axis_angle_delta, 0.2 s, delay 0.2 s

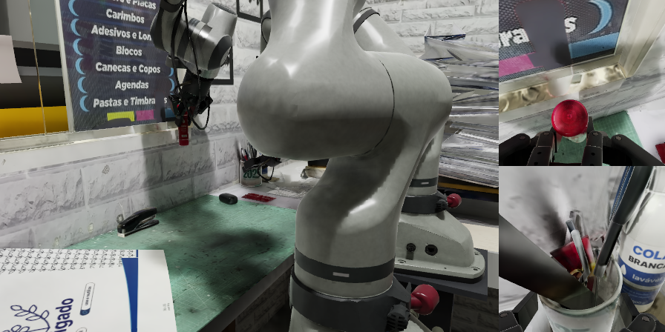R 616 -624 66, 81 -32 -49, -36 -93 1, 88. L 634 -251 275, 56 -18 -81, -32 -95 0, 30. Camera -121 631 372, 50 -84 -20, -86 -51 0

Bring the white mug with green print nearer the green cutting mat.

right position: 1.2 -0.5 -0.4; rotation: 0.35 -0.33 -0.88 0.3; gripper: 8.8
left position: 0.0 0.2 -4.6; rotation: -0.07 -0.97 0.23 0.2; gripper: 0.0
